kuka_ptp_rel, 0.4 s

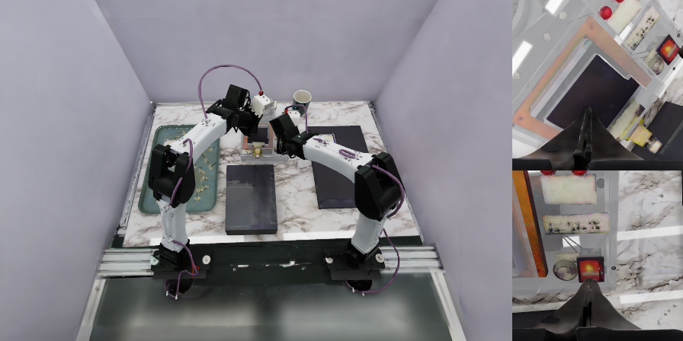R joints 35 108 81 -25 27 29, 413 -77 114, 71 -4 -71, -5 -100 1, 0. L joints -25 116 101 -29 23 19, 464 36 159, 43 -61 -66, -81 -59 1, 0. Camera -111 45 851, 49 -1 -87, -1 -100 0

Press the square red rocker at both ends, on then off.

R: PTP_REL {A1 -0.11, A2 3.00, A3 0.21, A4 0.01, A5 -1.09, A6 -0.23}
L: PTP_REL {A1 -0.06, A2 0.00, A3 0.04, A4 -0.28, A5 0.22, A6 -0.12}
